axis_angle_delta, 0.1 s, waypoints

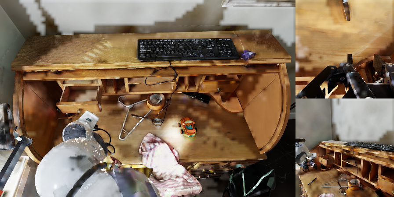R 543 353 311, 41 30 -86, -34 93 16, 40. Camera 221 21 1082, 57 1 -82, 3 -100 0

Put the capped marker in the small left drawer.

position: -1.9 -1.2 -3.0; rotation: -0.67 0.26 0.70 13.3; gripper: 4.0
